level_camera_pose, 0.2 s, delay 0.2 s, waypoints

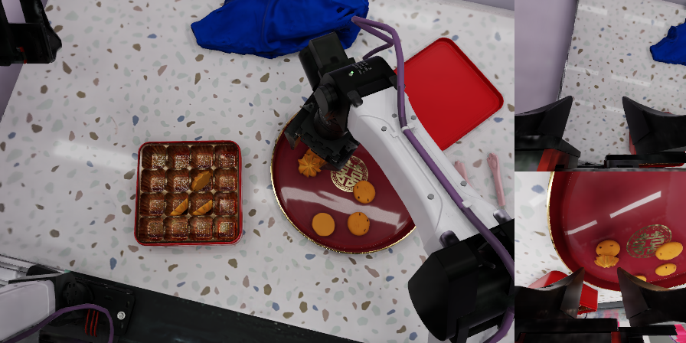R 104 685 185, 2 100 6, 80 3 -59, 60. L -336 516 309, 1 72 70, 100 0 -1, 89. Camera 735, 1 98 21, 100 -1 0
R526671296502600506580503441060 L416629327501572570600500499089

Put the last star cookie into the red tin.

R527672294504600503579499439061 L416629327500571570600500500089
